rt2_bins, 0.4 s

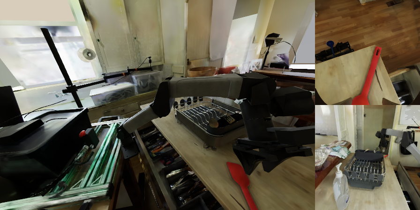R 315 -419 125, -25 -54 -80, -93 37 4, 56. Camera 3 -467 452, 37 82 -43, 89 -45 -11

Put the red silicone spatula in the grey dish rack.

0 127 124 107 131 120 108 64
